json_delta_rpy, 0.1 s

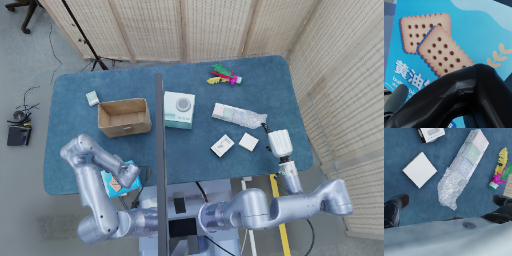R 306 -381 231, 50 25 -83, 81 23 55, 99, tips -1 79 128, -6 167 129, -18 82 83, -34 84 72, -50 83 64. L 236 288 45, -32 -29 -90, 67 60 -43, 97, tips 0 75 131, 13 162 139, 23 81 92, 35 84 69, 52 85 62. Camera 0 -44 1230, 35 -2 -94, -8 -100 -1

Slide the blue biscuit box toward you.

{"left": {"grip": 0.91}}
